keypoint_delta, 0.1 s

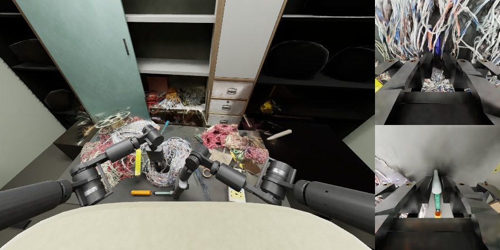R -74 779 272, -28 96 1, -2 0 -100, 18. L -184 775 430, 1 100 0, 99 -1 -10, 17. Base. Camera 800, 0 68 73, 100 0 0

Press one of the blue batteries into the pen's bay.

R500500500500500482500500518 L499505500504500500495500501 B500500500
